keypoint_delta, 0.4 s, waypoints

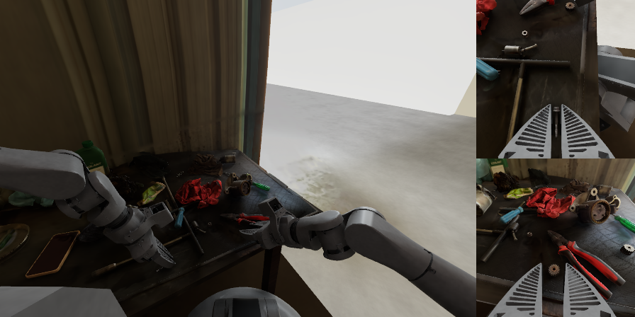R 35 544 488, -49 64 60, 77 0 63, 39. L -215 565 383, 28 94 19, 57 0 -82, 15. Base. Camera 584, 0 47 89, 100 0 0

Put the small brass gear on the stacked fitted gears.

R500501500497499497504499502 L501499504505499493496499509 B500500500
